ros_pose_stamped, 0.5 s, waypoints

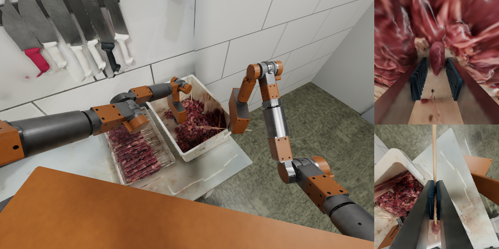R 496 -101 212, -1 0 -100, -99 -12 1, 2. L 623 183 22, -1 0 -100, -79 -62 1, 27. Base. Head 12 54. Camera 60 11 797, 57 11 -81, 20 -98 1
right_pose: {position: {x: 0.4959, y: -0.1005, z: 0.2123}, orientation: {x: 0.750, y: -0.662, z: -0.002, w: 0.004}}
right_gripper: {position: 0.0025}
left_pose: {position: {x: 0.6233, y: 0.1827, z: 0.0222}, orientation: {x: 0.899, y: -0.438, z: -0.004, w: 0.003}}
left_gripper: {position: 0.0266}
base: {forward: 0.0000, left: 0.0000, turn_left: 0.000}
head: {pan: 0.211, tilt: 0.943}

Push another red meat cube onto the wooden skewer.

right_pose: {position: {x: 0.4963, y: -0.1004, z: 0.2139}, orientation: {x: 0.750, y: -0.662, z: -0.003, w: 0.002}}
right_gripper: {position: 0.0000}
left_pose: {position: {x: 0.6234, y: 0.1829, z: 0.0165}, orientation: {x: 0.899, y: -0.439, z: -0.005, w: 0.003}}
left_gripper: {position: 0.0239}
base: {forward: -0.0001, left: 0.0000, turn_left: 0.000}
head: {pan: 0.209, tilt: 0.942}
